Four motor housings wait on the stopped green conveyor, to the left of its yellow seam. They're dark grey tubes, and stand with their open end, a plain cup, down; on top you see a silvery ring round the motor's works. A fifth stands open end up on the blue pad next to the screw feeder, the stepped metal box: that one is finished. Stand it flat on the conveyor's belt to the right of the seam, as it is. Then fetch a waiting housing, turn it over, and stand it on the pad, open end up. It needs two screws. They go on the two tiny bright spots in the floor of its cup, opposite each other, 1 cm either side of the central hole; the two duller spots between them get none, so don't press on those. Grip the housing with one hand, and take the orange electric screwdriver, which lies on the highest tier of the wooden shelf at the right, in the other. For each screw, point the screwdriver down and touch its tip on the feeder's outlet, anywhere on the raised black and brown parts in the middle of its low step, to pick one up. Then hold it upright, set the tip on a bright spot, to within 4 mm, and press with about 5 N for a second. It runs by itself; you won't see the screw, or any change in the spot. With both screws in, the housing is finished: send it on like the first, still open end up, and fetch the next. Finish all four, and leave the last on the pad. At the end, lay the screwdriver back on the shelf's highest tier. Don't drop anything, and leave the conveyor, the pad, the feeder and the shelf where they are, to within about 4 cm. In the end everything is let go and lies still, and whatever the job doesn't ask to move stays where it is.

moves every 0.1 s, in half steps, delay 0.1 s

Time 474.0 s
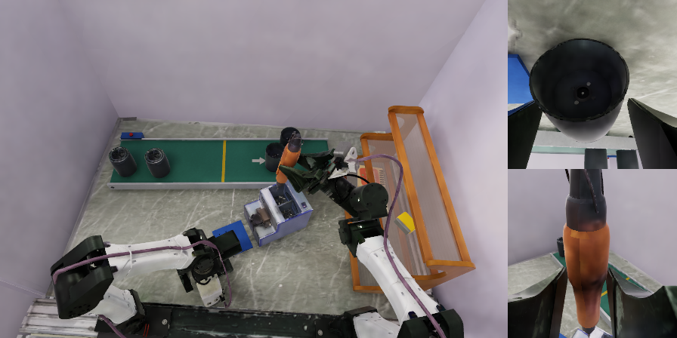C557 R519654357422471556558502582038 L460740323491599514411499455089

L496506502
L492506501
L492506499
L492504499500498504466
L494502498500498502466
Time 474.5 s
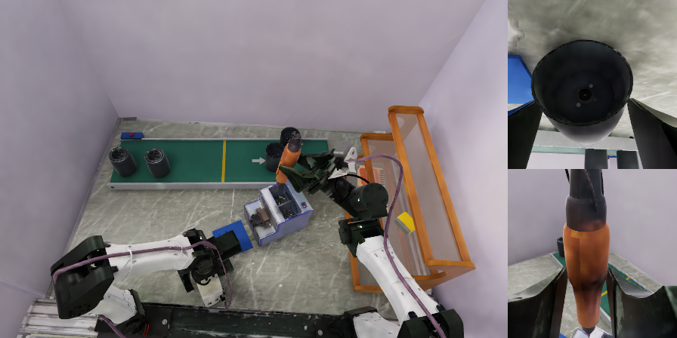C557 R519654357422471556558502582038 L461740323492599515411500455085

L496500500500498502475
L496500498498498502487
L496500498498500502487
L496500498498500502487
L498470500
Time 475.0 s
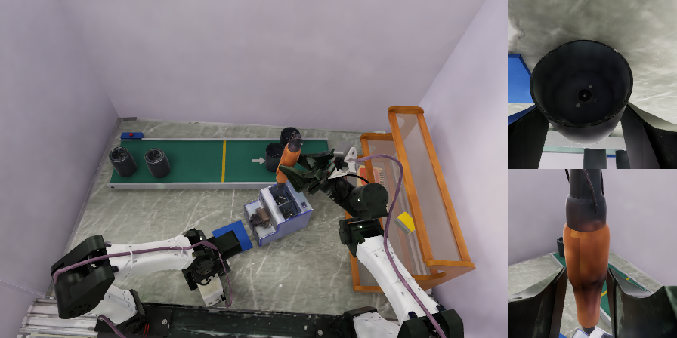C557 R519654357422471556558502582038 L461740323492599515411500454069

L500440500
L500440500
L512430507501492486490
L514432507500482474490
L516432507500474462490
L523434511497468454490
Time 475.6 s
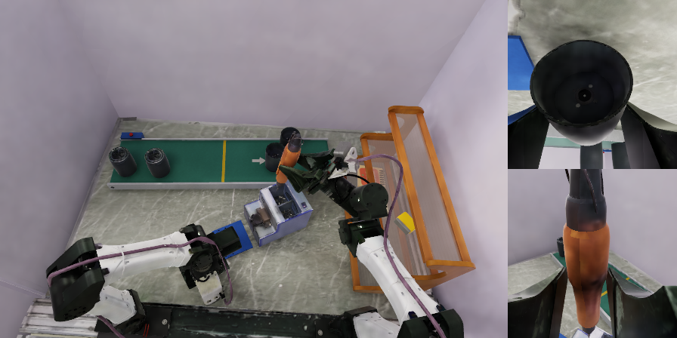C557 R519654357422471556558502582038 L460733323492599513413500451069

L527440510497466448490
L531444510497466446490
L539444512496466444490
L543444511498466444490
L549446515498466442490
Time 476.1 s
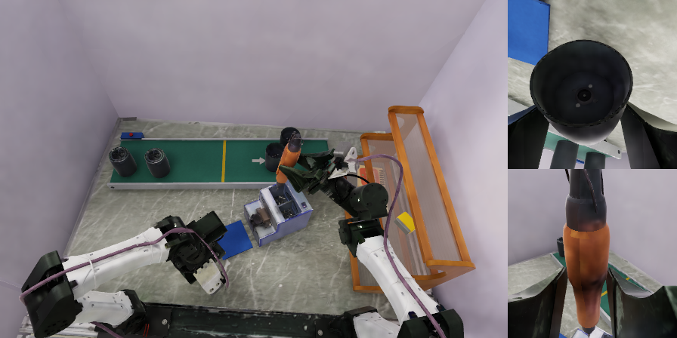C557 R519654357422471556558502582038 L459726324512599511428516433069

L551446519498466440490
L553448521500466438490
L554448523500466438490
L556452523500466440490
L558454524500466440490
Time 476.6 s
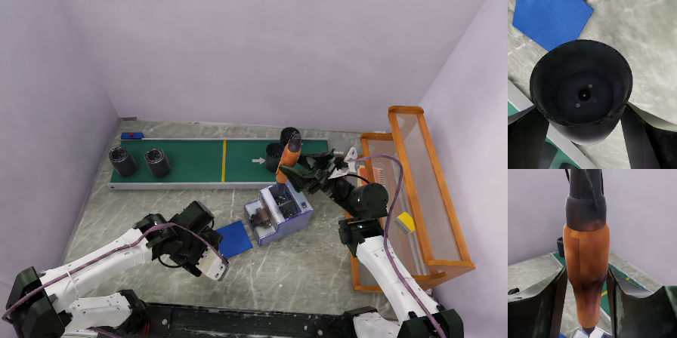C557 R519654357422471556558502582038 L463721326534593515452531418069

L560454526500466438490
L562452530502466436490
L564450532504466436490
L566446536506466433490
L569446540506468433490
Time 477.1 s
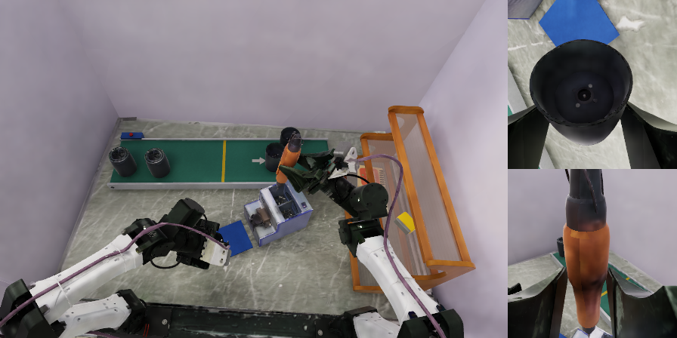C557 R519654357422471556558502582038 L467719328551583522481536409069

L567444542506466432490
L569440546508466431490
L569438546510466431490
L571434546512466431490
L569430548514466431490
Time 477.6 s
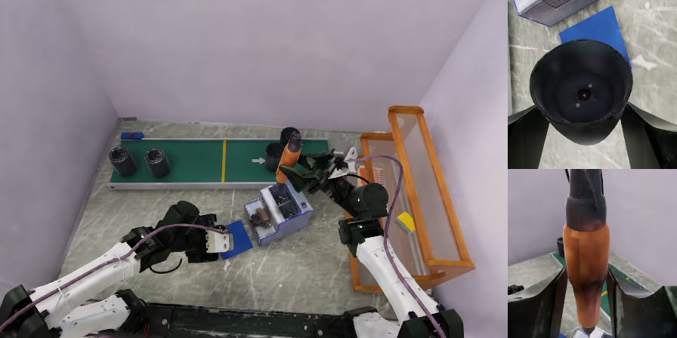C557 R519654357422471556558502582038 L472720331564570533512533406069

L567428550516464431490
L566426554518462431490
L565424552518462429490
L566422554518462429490
L562424554518462429490
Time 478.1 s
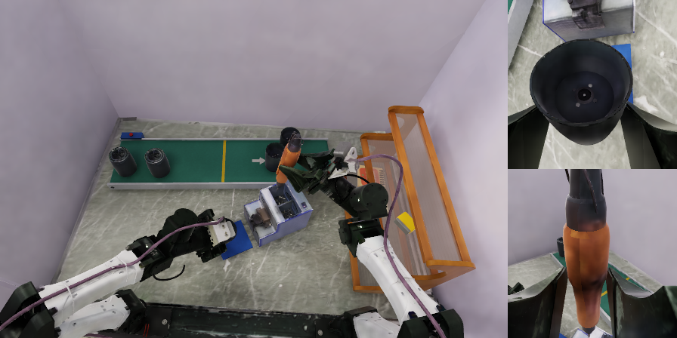C557 R519654357422471556558502582038 L478722335569554548541525412069

L562426554518460429490
L557428550520460429490
L555426549519460427490
R479508481502506502490 L547430547522464432490
R458518463504514504490 L541434543524470438490
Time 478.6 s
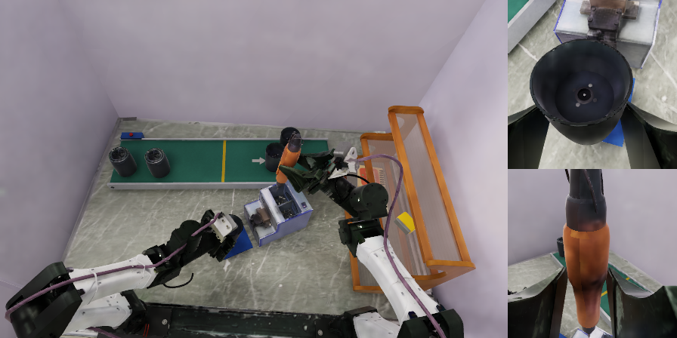C557 R519654357422471556558502582038 L483726339568541561562513423069

R441526448504520504490 L539436542525476444490
R453514453506518504490 L534428534525484450490
R474520468508524503490 L528438526525490456490
R491538485510532505490 L521450517526494460490
R491558487508536505490 L517468511524498466490
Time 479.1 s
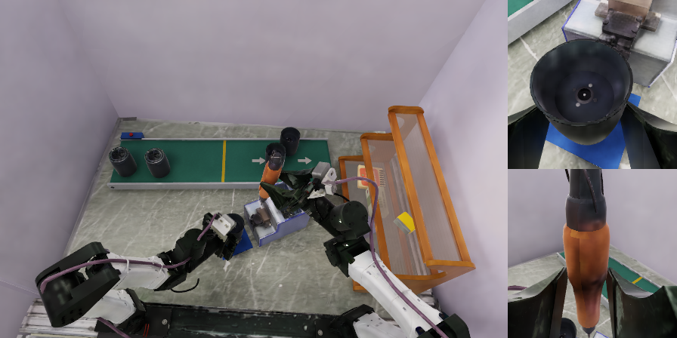C557 R509660349425470559561502579038 L486732342563531571574504433069

R487558483508526505490 L514472505522500471490
R495534488512520507490 L514464505522500473490
R506512498517518509490 L510472501519502477490
R508502497517514511490 L508478499515502481490
R503488492517506509490 L508476499511502485490
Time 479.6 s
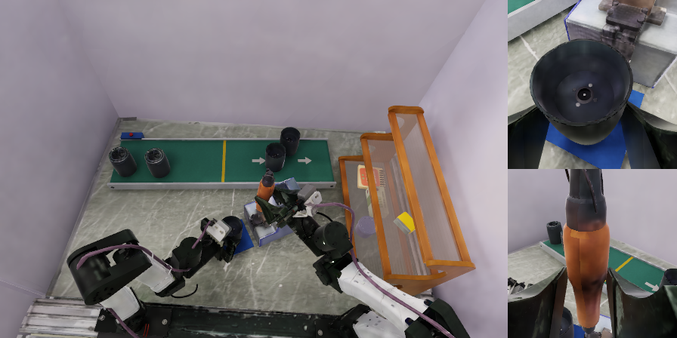C557 R506676347433474569571502570038 L485735342564522574575501434069

R499486488517502509490 L506480500509502489490
R499484488515500509490 L506484498507502492490
R497490486514498507490 L506486498507502492490
R495498486510496505490 L504488496507502492490
R495500484510496505490 L504492496506504494490
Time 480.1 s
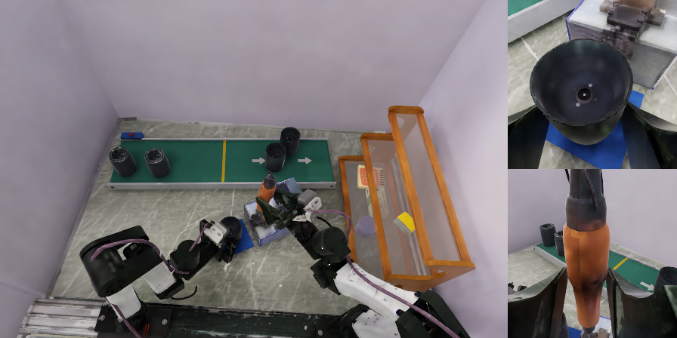C557 R507679348436471571574501568038 L485735342564518574576500435069

R495498484510496505490 L504494496506504494490
R495496484510496505490 L504494496504504496490
R493488484510496505490 L502494496
R493482484510496505490 L502496498
R493480484510496505490 L502496496
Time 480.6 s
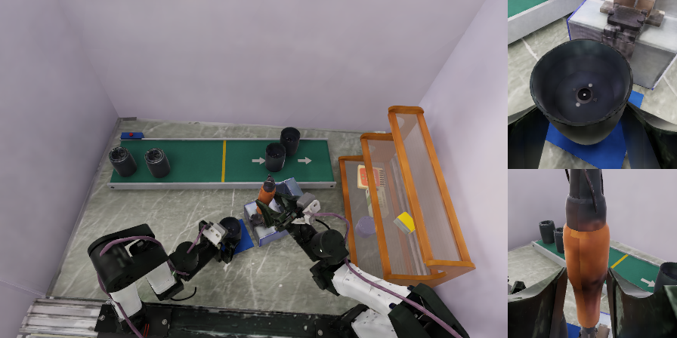C557 R507682348436471571574501567038 L484735342565516575576500435069

R495482484510496505490 L502496496
R495482486508496505490 L504496496
R495484486508496505490 L502496498
R495488488506496504490 L502496498
R495492492506498502490 L502496498
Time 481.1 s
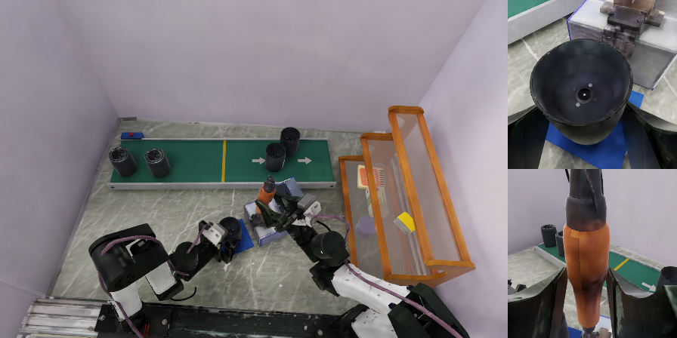C557 R507680346436467569573500568038 L484735342565516575576500435069

R498496496 L504496498
L504496498
L504496500
R500504500 L504496500
L504496500
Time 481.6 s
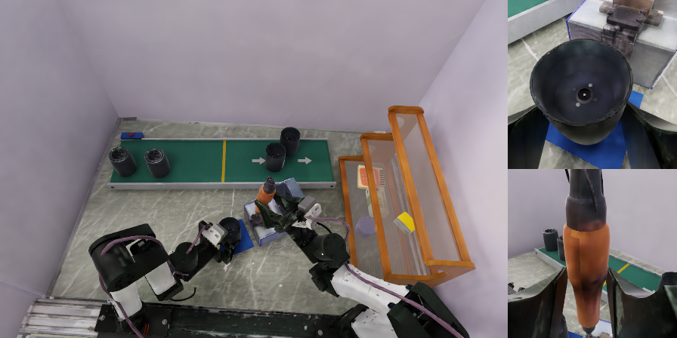C557 R506679346436465568573499568038 L484735342565516574575500434069

L504496500
L504496500
L504496500
R496514504496500498490 L502496500
R497528508492500495490
R496540506490500493490
R496546502488498493490
R500544496490498493490
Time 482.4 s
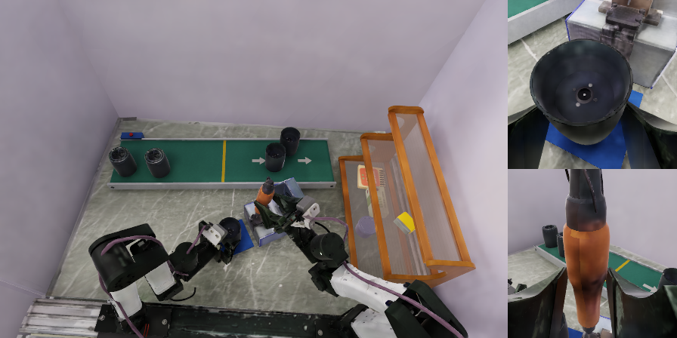C557 R506682346435468569573499568038 L484735342565516574575500434069

R502540494490498495490
R502536496492500495490
R500536498490500493490
R498536500490500493490
R496536502488498493490
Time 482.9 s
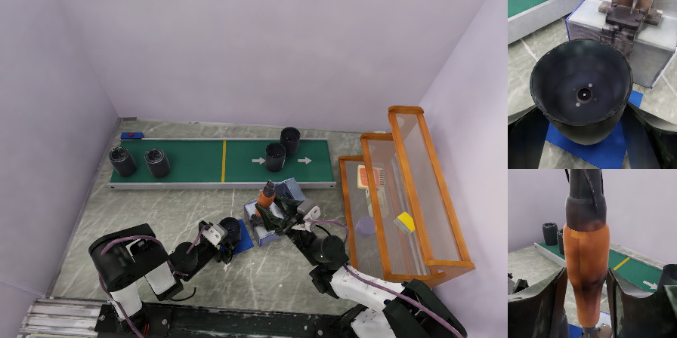C557 R507683345435467569573499568038 L484735342565516574575500434069

R498506502494498496490
R500476502502500502490
R508448497508500507490
R513420491515500513490
R485414481515492513490
R454412471517484515490
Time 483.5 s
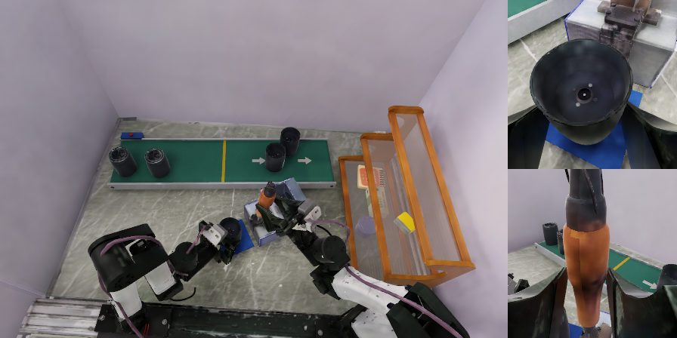C557 R507682345435468569573499568038 L484735342566516574575500434069

R448426475513484511490
R431446480506480508490
R427464491502482504490
R424472497500482502490
R438496502498488498490
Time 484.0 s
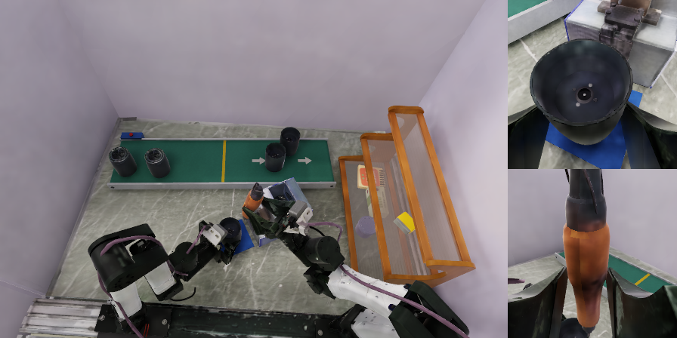C557 R496676339428463559564499577038 L484735342566516574575500434069

R458510509496494496490
R477510514496498496490
R481506515496498498490
R483500513498498500490
R483494513500500500490
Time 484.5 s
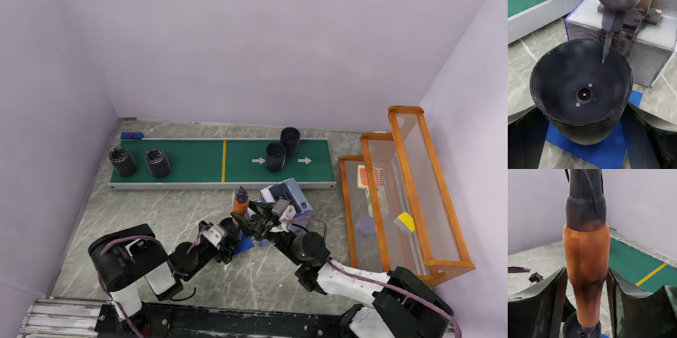C557 R490683340424471558561500579038 L484735342566516574575500434069

R483492511
R487480509502500504490
R487476509502498506490
R489472509504498506490
R487476511504500506490
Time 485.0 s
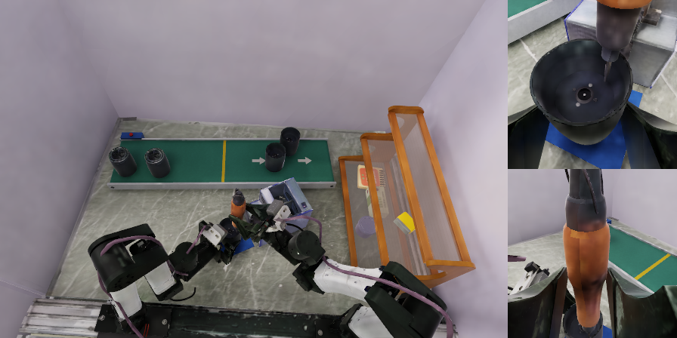C557 R488689340423476559560500580038 L484735342566516574575500434069

R487478513502500504490
R487478513
R489478511
R489478511
R491478509
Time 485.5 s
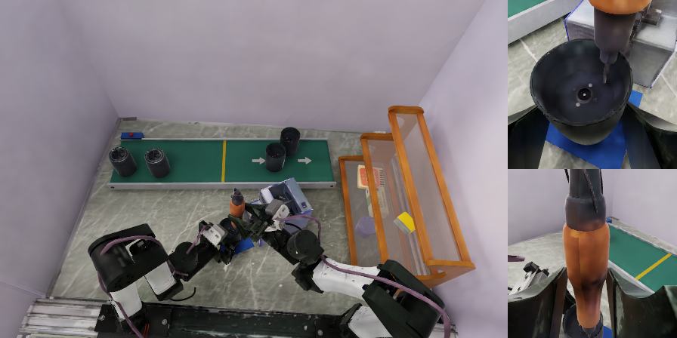C557 R488689341423476559560500580038 L484735342566516574575500434069

R491478509
R491478509
R491478509
R494478504
R498480502
R500488500
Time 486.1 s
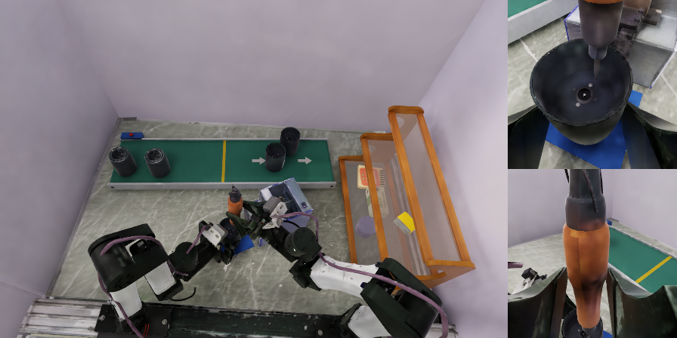C557 R486688342423476559560500580038 L484735342566516574575500434069

R502492498
R502494498
R502494498
R502494498
R502494498
R502494498
R502494498
R502494498
R502494498
R502494498
R502496498
R502496498
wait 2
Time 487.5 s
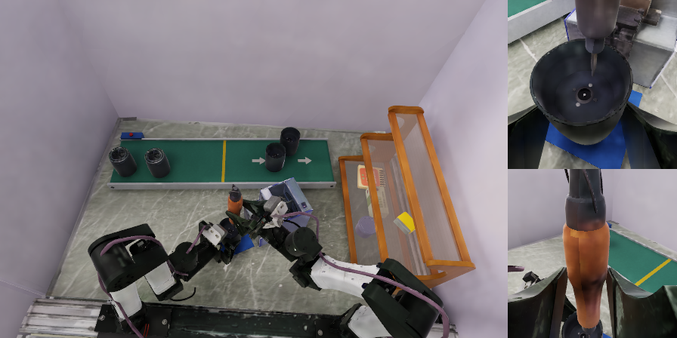C557 R486686342423475558560500580038 L485735341566516574575500434069

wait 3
R496506500
R490510501498498498490
R490512501
R490512501
R492512503
R494512504
R494512504
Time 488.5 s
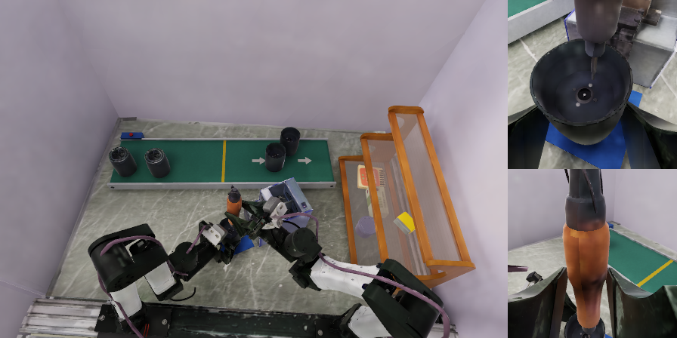C557 R486686341422475558560500580038 L485735341566516574575500434069

R494512506
R494510506
R496510504
R498502504
R500494502
R500492502
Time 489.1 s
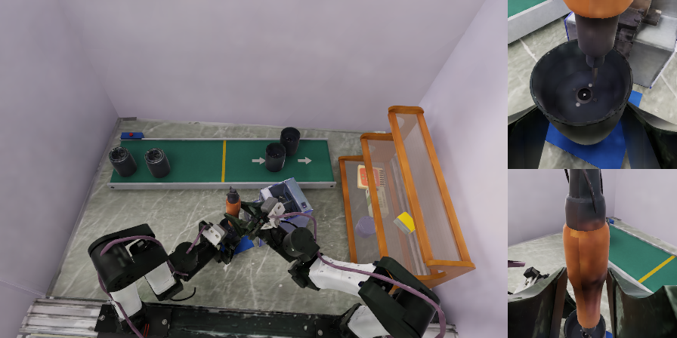C557 R485689342422477558560500580038 L485735341566516574575500434069

R500492502
R500494502
hold
hold
hold
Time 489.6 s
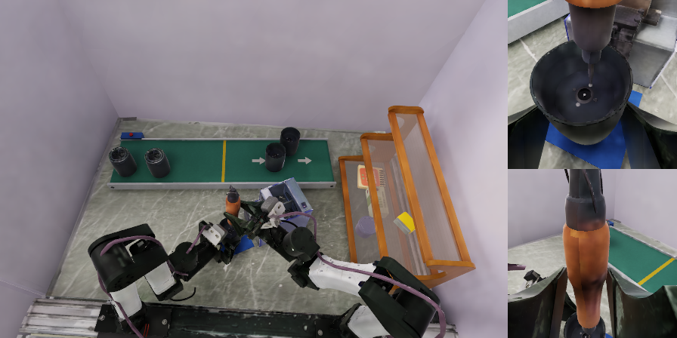C557 R485688342422476558560500580038 L485735341566516574575500434069

hold
R500508502
R498514506498500496490
R498518506
R498518506496502496490
R498518506496502496490
R498518506496502496490
R500524504494500492490
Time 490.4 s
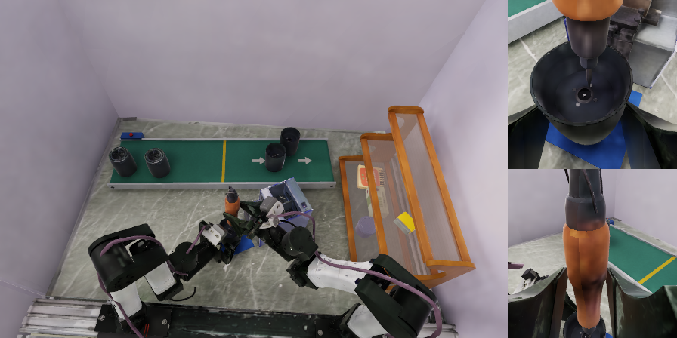C557 R484689342422476558560501580038 L484735341566516574575500434069

R502530502493500490490
R504532500491500491490
R504532500491500491490
R504532500491502491490
R504532502491502491490
R504532502491502491490
R504532500491500491490
R504532500491500491490
R504532500491500491490
R502532498491500491490
R502530498491500491490
R502530498491500491490
R502530498493500490490
R502530498493500490490
R500528498494500492490
